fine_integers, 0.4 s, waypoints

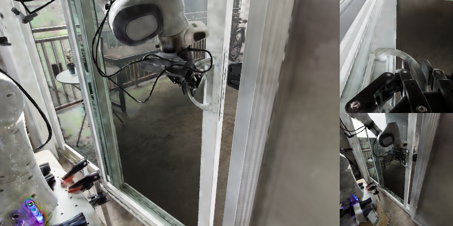R 496 -109 241, 39 7 -92, -22 98 -2, 26. Camera 13 -566 508, 58 67 -46, 74 -67 -3
49631,-10871,24135,-3063,27138,421,2592

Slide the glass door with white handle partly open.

50984,-21293,24134,-1970,27126,-410,0
